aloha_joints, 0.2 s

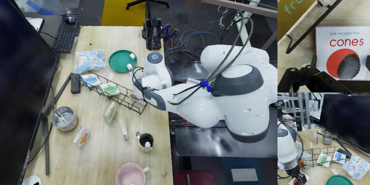R joints 86 56 -65 -157 97 138 94, 325 -69 9, 4 -12 -99, 32 -94 13, 85. Camera 367 506 972, 2 -50 -87, -100 -3 0
[1.493, 0.984, -1.133, -2.745, 1.687, 2.401, 1.643, 0.97]

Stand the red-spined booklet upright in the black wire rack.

[1.447, 1.002, -1.118, -2.725, 1.699, 2.380, 1.613, 0.97]
